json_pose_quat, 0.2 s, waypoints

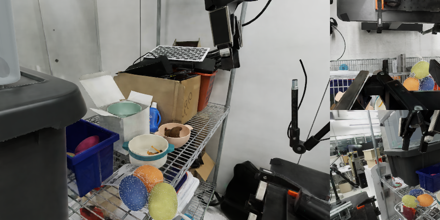R 470 -73 323, -29 5 -96, -6 100 7, 64. Camera 363 328 371, 52 -78 -37, -82 -57 4
{"arm": {"position": [0.470, -0.073, 0.323], "rotation": [0.144, 0.035, -0.988, -0.033], "gripper": 0.064}}

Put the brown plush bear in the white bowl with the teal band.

{"arm": {"position": [0.536, -0.119, 0.285], "rotation": [0.103, 0.035, -0.994, -0.023], "gripper": 0.065}}
